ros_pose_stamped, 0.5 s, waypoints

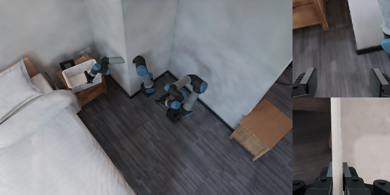R 667 -517 597, 45 -25 -86, -28 -95 13, 5. L 284 215 730, 3 -78 -63, -97 13 -19, 50. Camera 1203 1055 2947, -33 -37 -87, -75 66 0
right_pose: {position: {x: 0.6667, y: -0.5173, z: 0.5972}, orientation: {x: 0.956, y: -0.122, z: 0.246, w: 0.098}}
right_gripper: {position: 0.0053}
left_pose: {position: {x: 0.2835, y: 0.2149, z: 0.7303}, orientation: {x: 0.564, y: -0.705, z: 0.345, w: 0.258}}
left_gripper: {position: 0.0495}

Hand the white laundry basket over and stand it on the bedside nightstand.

right_pose: {position: {x: 0.6664, y: -0.5170, z: 0.5887}, orientation: {x: 0.957, y: -0.122, z: 0.245, w: 0.097}}
right_gripper: {position: 0.0000}
left_pose: {position: {x: 0.2836, y: 0.2148, z: 0.7303}, orientation: {x: 0.565, y: -0.705, z: 0.344, w: 0.258}}
left_gripper: {position: 0.0497}
